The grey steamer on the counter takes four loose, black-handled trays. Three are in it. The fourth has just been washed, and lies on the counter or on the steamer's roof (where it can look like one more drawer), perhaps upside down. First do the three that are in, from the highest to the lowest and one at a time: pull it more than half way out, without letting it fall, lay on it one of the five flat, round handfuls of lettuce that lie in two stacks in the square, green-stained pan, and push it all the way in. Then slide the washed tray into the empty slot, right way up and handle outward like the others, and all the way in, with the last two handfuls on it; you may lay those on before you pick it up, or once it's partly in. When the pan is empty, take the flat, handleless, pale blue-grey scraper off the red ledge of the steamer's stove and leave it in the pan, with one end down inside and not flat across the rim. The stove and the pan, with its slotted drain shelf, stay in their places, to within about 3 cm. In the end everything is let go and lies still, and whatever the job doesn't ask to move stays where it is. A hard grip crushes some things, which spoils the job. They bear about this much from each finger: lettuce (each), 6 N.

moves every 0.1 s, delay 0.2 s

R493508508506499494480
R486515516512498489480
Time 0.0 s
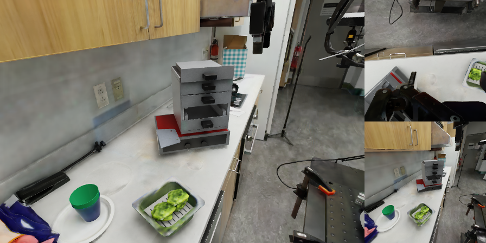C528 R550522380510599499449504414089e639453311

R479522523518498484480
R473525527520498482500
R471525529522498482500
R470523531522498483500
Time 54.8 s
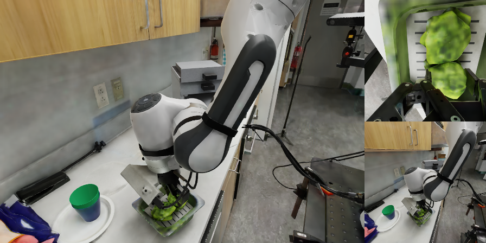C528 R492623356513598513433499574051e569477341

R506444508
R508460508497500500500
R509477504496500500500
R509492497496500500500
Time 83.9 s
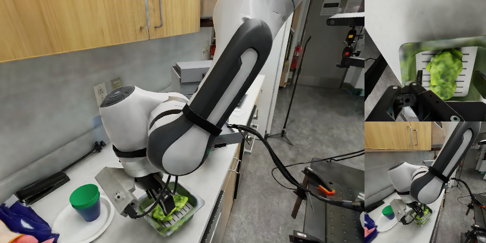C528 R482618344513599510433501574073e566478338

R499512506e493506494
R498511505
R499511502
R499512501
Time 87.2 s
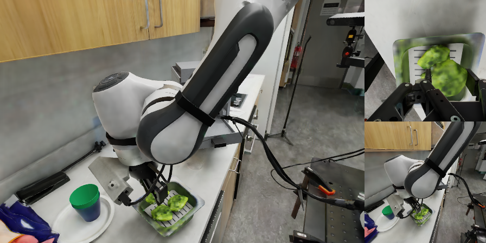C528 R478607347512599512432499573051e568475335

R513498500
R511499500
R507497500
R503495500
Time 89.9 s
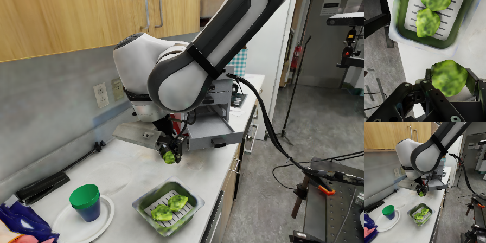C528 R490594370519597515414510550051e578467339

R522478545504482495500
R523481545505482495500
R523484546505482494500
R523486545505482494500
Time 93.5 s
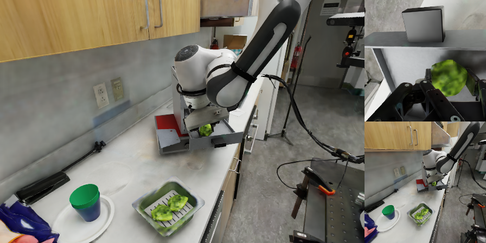C528 R521601416522591534404526493051e587465349

hold
R500499500500500500517
R500499499500500500517
R500483497503497493517
R501468495506494487500
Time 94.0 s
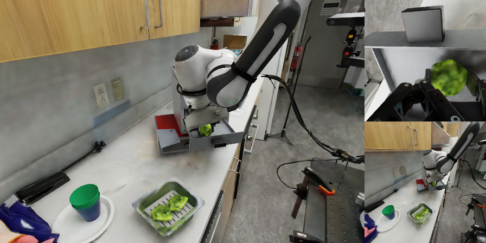C528 R521601416522591534404526493058e587465348

R501460488508492481500
R498457482509491478500
R496466475509490477500
R495476470509489476500
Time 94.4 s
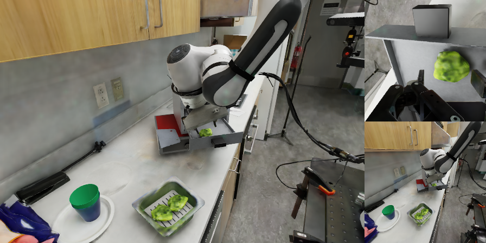C528 R522595415531586541408538490069e586465346

R495485468509489476500
R494491468509490476500
R492495469509491476500
R491497471509491476500
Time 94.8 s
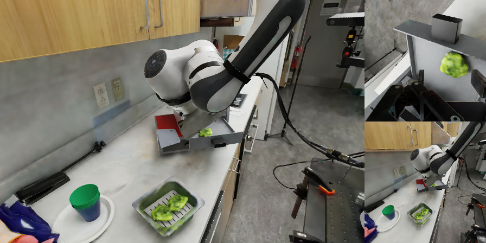C528 R521587404545571555422561485069e581466339

R492500475509491476500
R493502479509491476500
R495504484509492475500
R496506487508492475500
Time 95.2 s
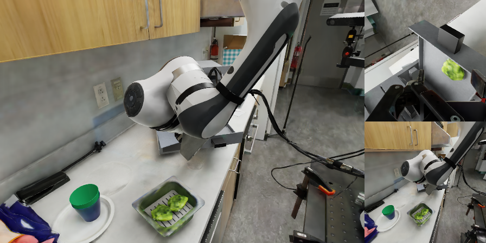C528 R519586397551555566437576485069e574470336

R497508490508492474500
R498509492507491473500
R499509494507491473500
R500509495507492472500
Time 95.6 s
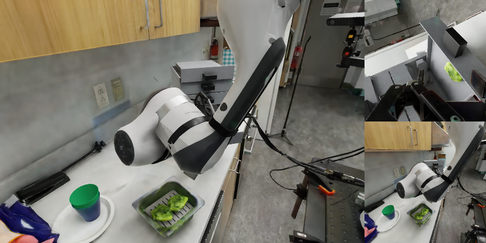C528 R519588393554536576456589490069e565478332

R501509496508492472500
R501509498508492472500
R501508505508493475500
R502507512507494477500
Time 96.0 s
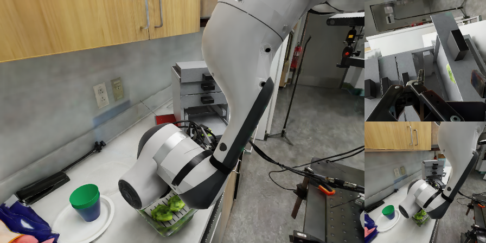C528 R519591392552515584479598496069e558487329

R503502522504498483500
R504498528501501488500
R502494536500502492500
R498494542498503494500
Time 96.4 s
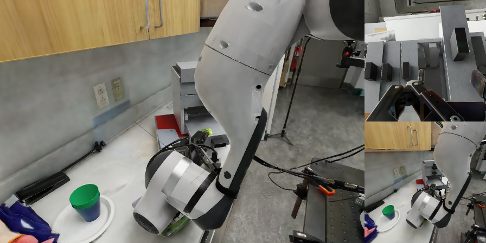C528 R519595395546500589495600503069e553494328

R497498543497503495500
R497502546496503495500
R496504549497503496500
R496505547497503496500
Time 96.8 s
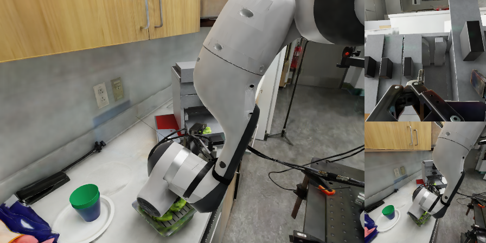C528 R518592407545497589498600505069e552496331

R496505547497503496500
R496505543497503495500
R497505538497503495500
R497505532497503496500
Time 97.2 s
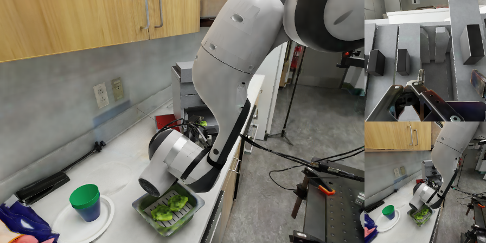C528 R517592421546497589497600505069e552498336

R498505521497502496500
R499505518497502496500
R500505516497502496500
R500504516497502496500
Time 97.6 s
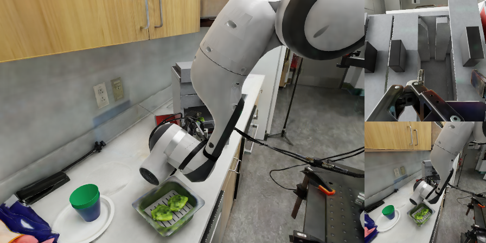C528 R515592429546497589498600505069e552500339

R501504514496502496500
R501504514496503496500
R501504513497503496500
R501504513497502496500
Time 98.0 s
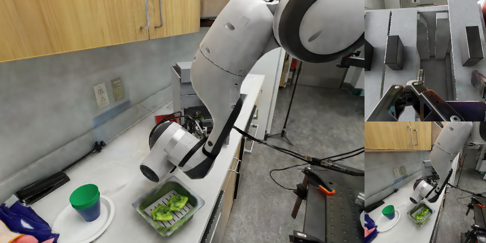C528 R515592432546497589498600505069e552501340

R500505513497502496500
R500505513497502496500
R501505510497502496500
R501504508497502496500
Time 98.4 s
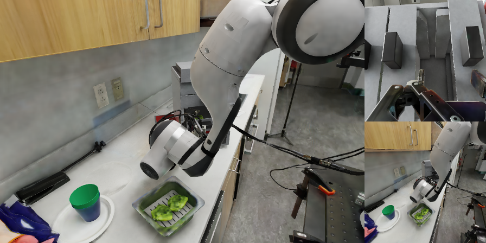C528 R514592435546497589498600505069e552501341

R502504506497502496500
R502504506497502496500
R502504506497502496500
R502504506497502496500
R502504506497502497500
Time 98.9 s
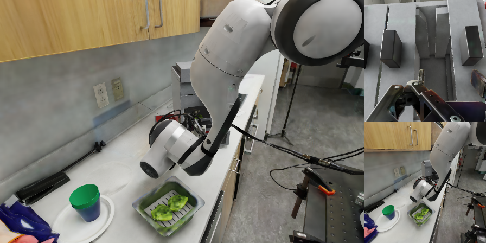C528 R514592436546496589498600505069e552502342

R502504504498502498500
R502503504
R502503504
R502502504
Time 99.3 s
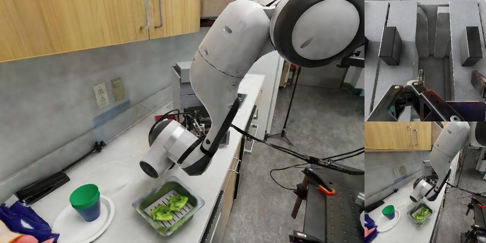C528 R514593436546497589502600503069e552503342

R503502503
R503502503
R503502503
R503502503
R503502503
R503502503
R503502503
R500501489
R498499474
R497498462
R501486446499498500500
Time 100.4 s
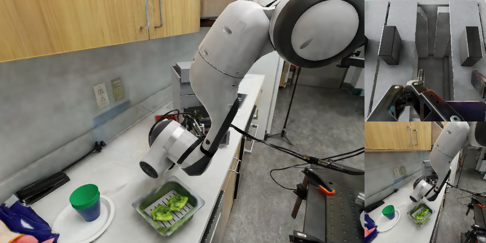C528 R514593436546497589502600503069e551503342

R507474436500494499500
R518458439499487498500
R530445446499482497500
R537436458499478498500
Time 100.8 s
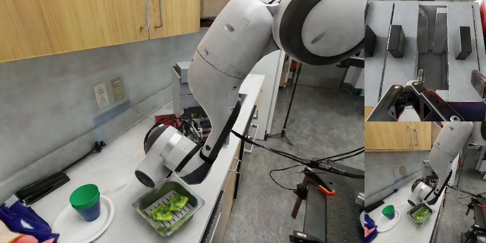C528 R510592426542497591504600502069e552499338

R542436467497476498500
R542439474496475498500
R542442478496475498500
R540444482496475498500
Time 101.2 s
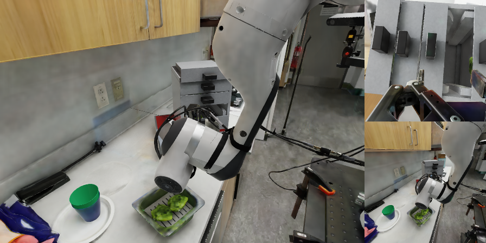C528 R514577417523495597509600503069e563481331

R539447486495475498500
R538448490495475498500
R537449493495475497500
R533462492499483475500
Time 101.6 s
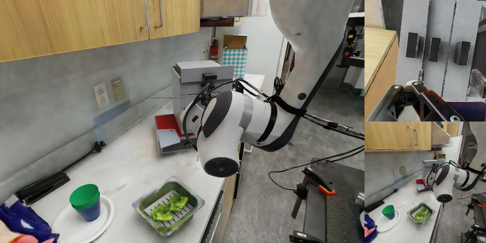C528 R520562415498496600513599504069e583463329

R528475490504491453500
R519487487509496437500
R510495488512498429500
R506499490514498425500
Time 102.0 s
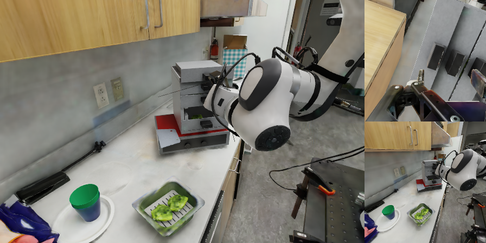C528 R527551416481500598547588509069e604454329

R505499491515498423500
R505500491515498422500
R505500492515499421500
R506501492516499420500
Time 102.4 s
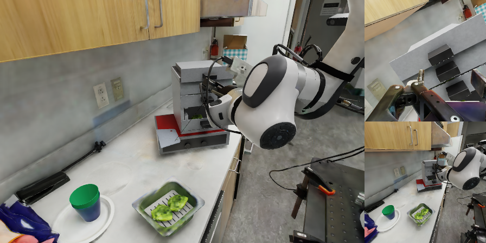C528 R527550415481500598591539518069e606453328

R506501493516499419500
R507502493516499418500
R507503493516500417500
R507503493516500416500
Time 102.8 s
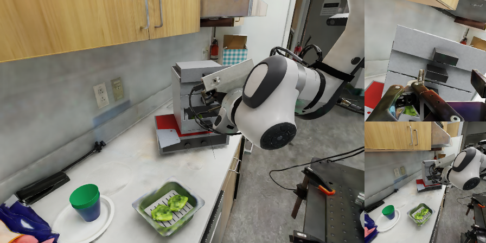C528 R527550415480500598587453517069e606453328

R507503493516500416500
R506501498513500435500
R506499502509500454500
R505498505505500472500
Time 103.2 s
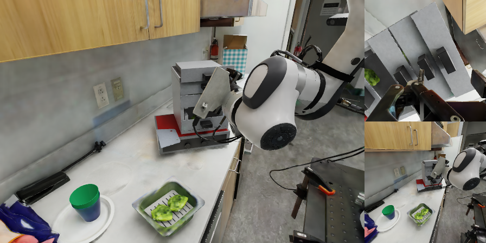C528 R527550415480500598539408508069e606453328

R503497505503499485500
R501496505501499491500
R500496505501499493500
R500495506501500494500
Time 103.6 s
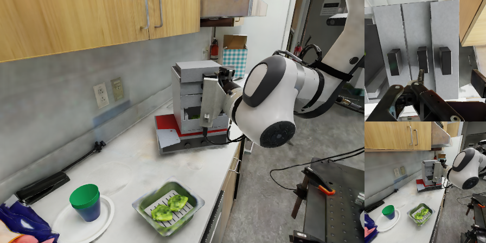C528 R527550418480500598507400501069e606453329

R500495506501500495500
R501497503500500497500
R501498501
R502500499
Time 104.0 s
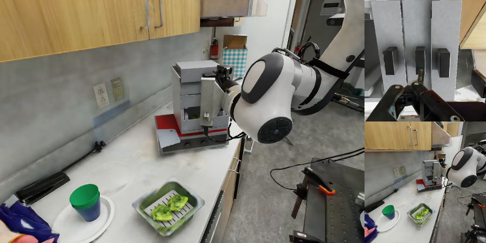C528 R527548420480499598501400500069e606453329

R502500498
R502500498
R502500498
R502499498
R502499498
R502499498
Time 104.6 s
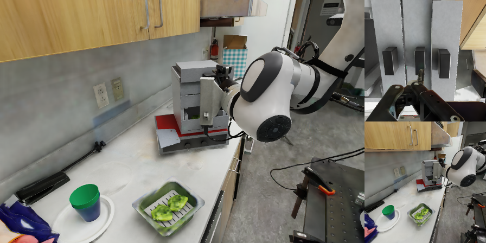C528 R527548420480500598500400500069e606453329

R502499498
R502498498
R502498498
R502498498
R500498506500499500469
R498497513500499500469
R497497521500500500470
R495497526500501500486
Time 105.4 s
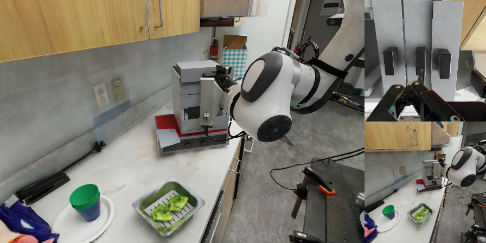C528 R526549421479500598499400500051e607453330

R492497527
R490499525
R490502522
R490505517
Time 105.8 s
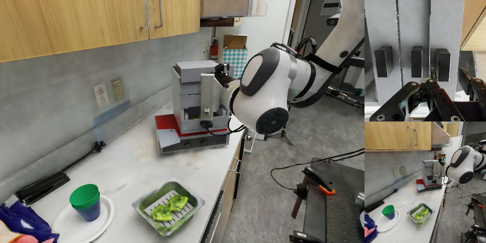C528 R527547427479500598500400500038e607453331

R490507515
R490507514
R490507515
R490506516
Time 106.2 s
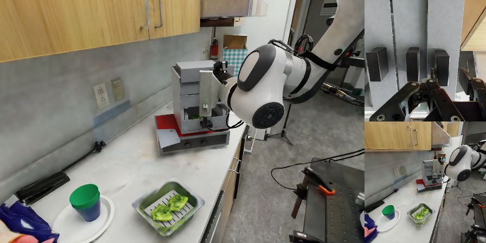C528 R526546430479500598500400500037e607453332

R490506517
R491507515
R491507512
R492507509
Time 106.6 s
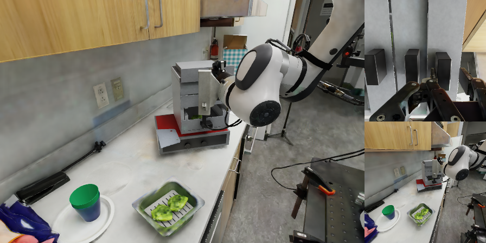C528 R526546433479500598499400500037e605454332

R492507507
R492506507
R492506507
R493506506
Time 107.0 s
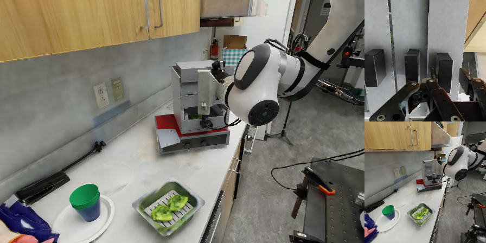C528 R525546434480500598499400500037e604454333

R495505504
R497504502
hold
hold
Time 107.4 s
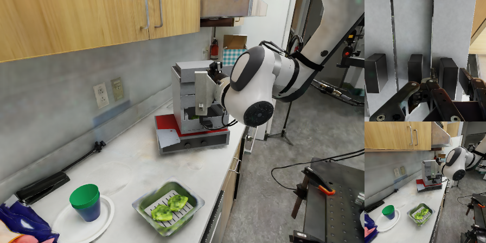C528 R523548435480500598498400500037e602455334

R502498498
R502498498
R502498498
R502498498
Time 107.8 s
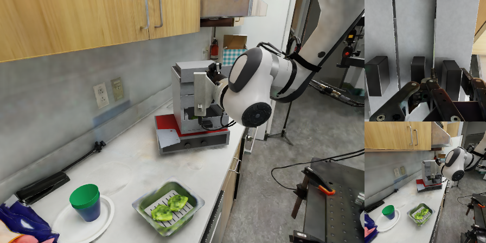C528 R523548436480500598499400500037e601455334

R502498498
R502498498
R502498498
R502498498
R502497498500500501463
R502497498500500501463
R502497498500500500464
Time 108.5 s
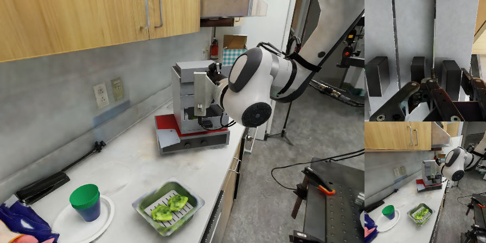C528 R523548436480500598499400500036e601455334

R502499498500500500481
R502493499500500500481
R502487500500500500481
R501477500
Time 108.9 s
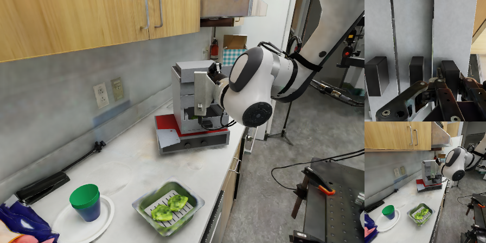C528 R523548435480500598500400500020e602455334

R500468500
R500465499
R501464497
R504472487
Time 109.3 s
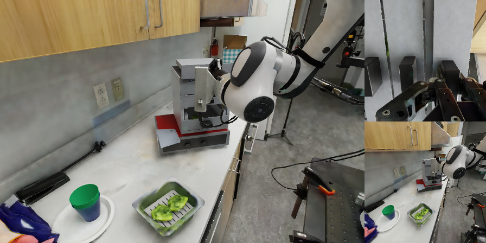C528 R523543435479500598502400500020e606454333

R506480477500501497490
R508489465500501497490
R509493456500501497490
R509494450502501497490
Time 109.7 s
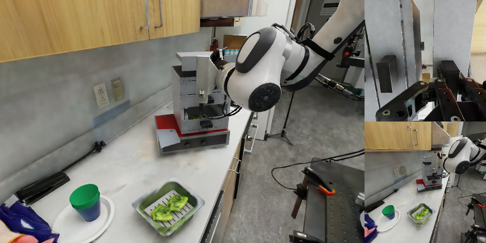C528 R524537432479500598502400501020e612452330

R508493461503501497490
R508492461503501497490
R508492461502501497490
R509492456502501498490
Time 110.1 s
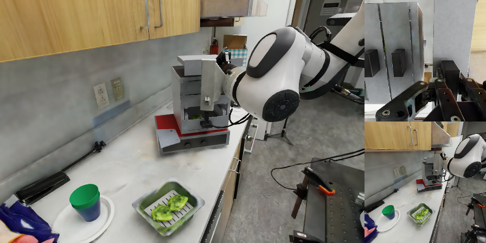C528 R526538419479502598502400502020e618451326

R506491464502501498490
R507491462503501498490
R508491460503501498490
R508492454502501497490
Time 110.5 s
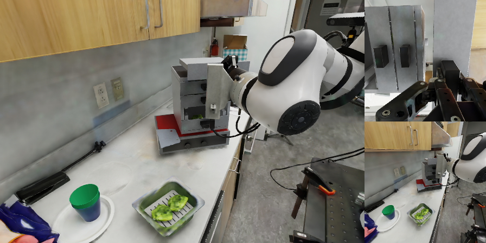C528 R529539408479502598502400502020e622451323

R505491463502500497490
R505491462502500497490
R507490460502501498490
R508491454502501498490
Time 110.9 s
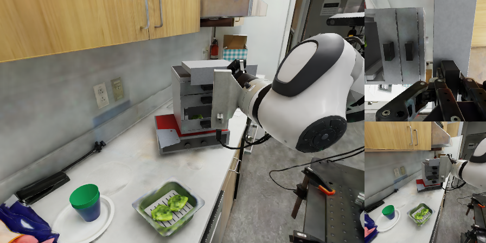C528 R531539397479502598502400502020e625451321

R505491462502500498490
R505496461502500498490
R506500461502500498490
R507504456502500498490
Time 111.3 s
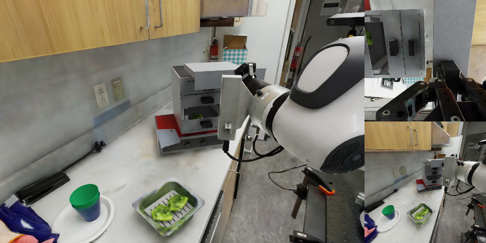C528 R533540386479502598502400502020e628451319

R504503464502500498490
R503510465
R503518467
R503527463
